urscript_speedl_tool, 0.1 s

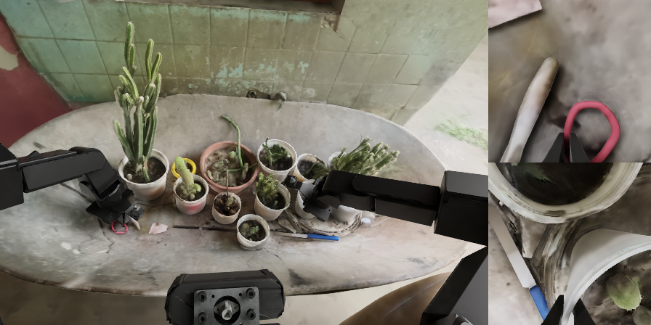R 244 630 374, -7 97 23, 46 -17 87, 7. L -295 678 337, 6 99 -13, -44 -9 -89, 4. Camera 720, 6 76 65, 100 -8 0

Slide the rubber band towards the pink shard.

speedl(in_tool([0.000, -0.002, -0.116, 0.04, -0.09, 0.02]), a=5) # right
rq_move(255) # right
speedl(in_tool([0.010, 0.026, -0.100, -0.06, 0.04, -0.05]), a=5) # left
rq_move(255) # left
